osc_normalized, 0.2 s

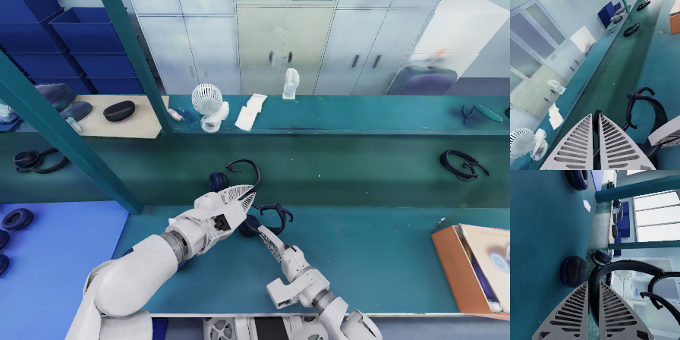R 294 -31 90, 88 36 -30, 30 6 95, 15. L 352 -4 262, 59 -65 -48, -78 -28 -57, 8. Base. Camera 80 44 744, 57 -13 -81, -22 -98 0

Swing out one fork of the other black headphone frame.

[0.000, 0.000, 0.000, 0.000, 0.000, 0.000, 1.00, 0.029, 0.041, 0.008, -0.167, 0.112, 0.048, 1.00, 0.000, 0.000, 0.000]
